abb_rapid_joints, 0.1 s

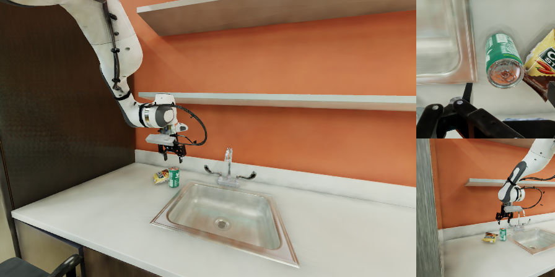R joints 9 17 -5 -122 0 153 2, 636 38 146, 24 0 -97, 0 100 0, 87. Camera 23 -326 394, 95 27 -16, 29 -96 5
MoveAbsJ [8.5,17.1,-5.1,-121.6,0.1,152.8,1.9], vmax, fine, tool0;
g_MoveTo 87.1;

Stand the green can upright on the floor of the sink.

MoveAbsJ [8.0,23.9,-4.5,-118.9,1.1,157.0,1.4], vmax, fine, tool0;
